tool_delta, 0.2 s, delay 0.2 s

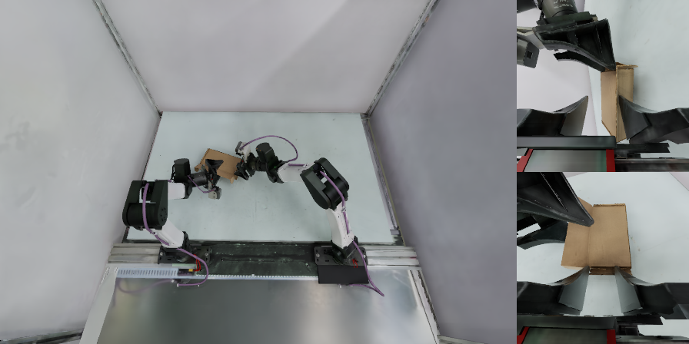R -100 916 551, -87 39 31, 34 3 94, 54. L -177 895 535, 85 32 42, -15 91 -38, 63. Camera 985, -1 87 50, 100 1 0

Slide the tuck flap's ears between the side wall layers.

R514506497498504498499 L511512509499504497499
